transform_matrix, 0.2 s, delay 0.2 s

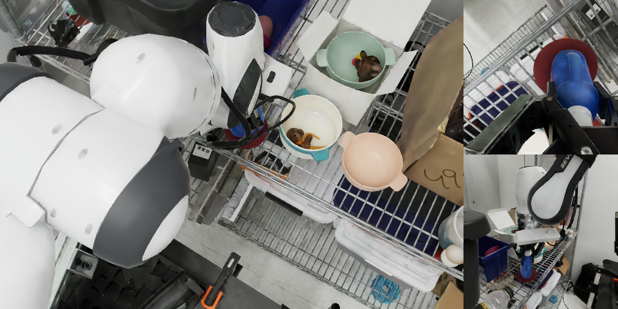R 616 27 75, 8 -5 -100, 54 84 0, 40. Camera 183 -235 1110, 31 21 -93, 56 -83 0
matrix: -0.836 0.544 0.077 0.616 0.542 0.839 -0.047 0.027 -0.090 0.002 -0.996 0.075; gripper: 0.040

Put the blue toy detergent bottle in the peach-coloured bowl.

matrix: -0.837 0.542 0.077 0.613 0.540 0.840 -0.047 0.026 -0.090 0.002 -0.996 0.095; gripper: 0.000
